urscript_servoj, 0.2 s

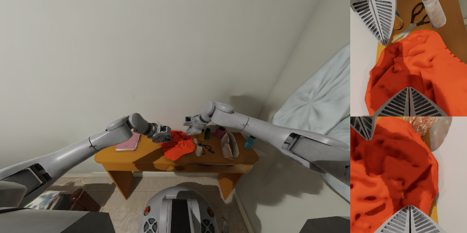R joints -20 -44 -62 -114 -11 -55 56, 459 -58 110, 42 30 -86, 90 -3 43, 0. L joints 48 55 38 -129 11 41 -52, 394 65 114, 45 -46 -76, -87 -1 -50, 0. Base. Camera -113 23 626, 84 2 -54, 2 -100 0
servoj([-0.3446, -0.7703, -1.0777, -1.9916, -0.1865, -0.9607, 0.9825]) # right
rq_move(255) # right
servoj([0.8307, 0.9529, 0.6567, -2.2442, 0.1872, 0.7093, -0.9113]) # left
rq_move(255) # left
set_base([0.000, 0.000, 0.0000])

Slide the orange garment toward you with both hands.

servoj([-0.3504, -0.7613, -1.0829, -1.9874, -0.1902, -0.9633, 0.9739]) # right
servoj([0.8391, 0.9494, 0.6635, -2.2442, 0.1935, 0.7093, -0.9012]) # left
